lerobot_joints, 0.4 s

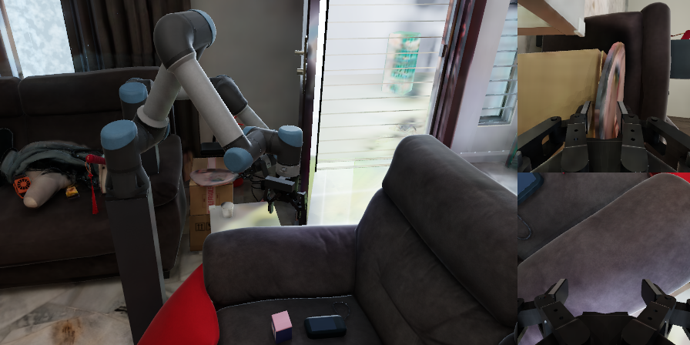R joints -214 -58 112 -142 -93 91, 521 -455 717, -5 -3 -100, -82 57 3, 85. L joints -177 1 49 -65 -98 88, 458 376 452, -95 -18 -25, -25 -5 97, 30. Camera 238 -1575 1467, 15 88 -46, 98 -17 0
{"right_j1.pos": -214.1, "right_j2.pos": -58.2, "right_j3.pos": 112.3, "right_j4.pos": -142.3, "right_j5.pos": -93.1, "right_j6.pos": 90.7, "right_grip.pos": 100, "left_j1.pos": -177.2, "left_j2.pos": 1.1, "left_j3.pos": 49.2, "left_j4.pos": -65.0, "left_j5.pos": -97.6, "left_j6.pos": 88.0, "left_grip.pos": 35}

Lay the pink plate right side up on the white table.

{"right_j1.pos": -214.1, "right_j2.pos": -58.2, "right_j3.pos": 112.3, "right_j4.pos": -142.3, "right_j5.pos": -93.1, "right_j6.pos": 90.7, "right_grip.pos": 100, "left_j1.pos": -177.2, "left_j2.pos": 0.6, "left_j3.pos": 49.4, "left_j4.pos": -65.2, "left_j5.pos": -97.7, "left_j6.pos": 88.0, "left_grip.pos": 0}
